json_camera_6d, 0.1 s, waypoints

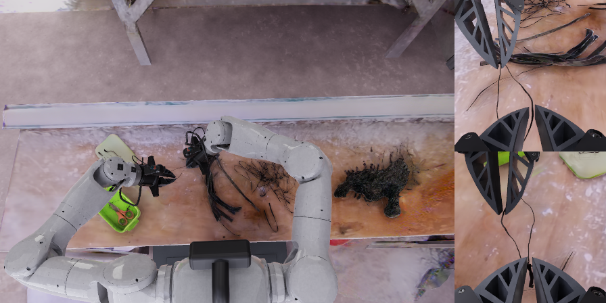R -143 51 1227, -56 45 70, -32 -89 33, 6. L -205 100 1209, 64 13 75, 21 92 -33, 16. Camera 1271, 1 -33 -94
{"right": {"position": [-0.143, 0.051, 1.227], "rotation": [-0.768, 0.037, -0.640, -0.315, -0.891, 0.327], "gripper": 0.006}, "left": {"position": [-0.205, 0.100, 1.209], "rotation": [0.734, -0.377, -0.564, 0.214, 0.918, -0.335], "gripper": 0.016}}

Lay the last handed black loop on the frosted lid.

{"right": {"position": [-0.143, 0.051, 1.227], "rotation": [-0.766, 0.040, -0.641, -0.318, -0.891, 0.324], "gripper": 0.000}, "left": {"position": [-0.199, 0.103, 1.215], "rotation": [0.733, -0.380, -0.564, 0.213, 0.916, -0.340], "gripper": 0.016}}
